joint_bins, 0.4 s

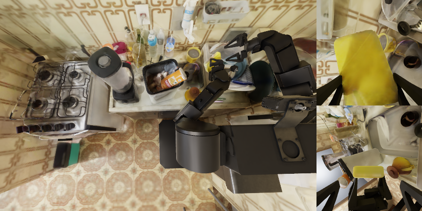R joints -52 35 41 -92 -118 -52 66, 484 -115 296, 4 81 -58, -23 -56 -80, 98. L joints 16 9 -39 108 -53 -33 -69, 439 -35 251, 93 7 -37, -33 -32 -89, 76. Camera 43 313 822, 24 -1 -97, -2 -100 0

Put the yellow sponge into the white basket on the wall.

137 114 122 129 144 125 130 252 128 128 128 128 128 128 128 143
